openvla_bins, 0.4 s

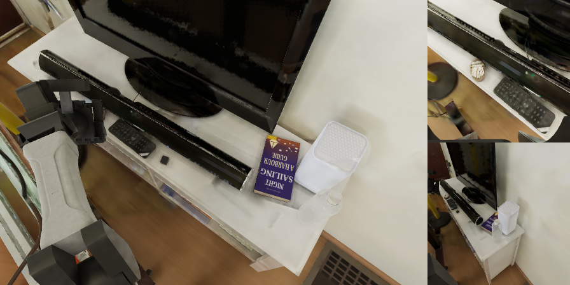R -314 -21 712, -4 -24 97, 100 -3 4, 55. Camera 777, 2 -46 -89

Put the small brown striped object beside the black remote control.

128 128 127 128 128 128 188
